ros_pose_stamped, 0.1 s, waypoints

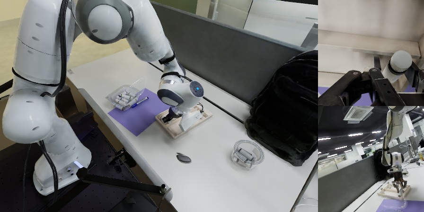R 490 -74 31, -1 43 -90, -100 -2 0, 33. Camera 43 -510 753, 47 54 -70, 75 -66 0
pose: {position: {x: 0.4899, y: -0.0744, z: 0.0310}, orientation: {x: -0.696, y: 0.684, z: 0.155, w: 0.153}}
gripper: {position: 0.0328}

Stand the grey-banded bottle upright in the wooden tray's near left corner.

pose: {position: {x: 0.4904, y: -0.0766, z: 0.0332}, orientation: {x: -0.699, y: 0.682, z: 0.151, w: 0.152}}
gripper: {position: 0.0323}
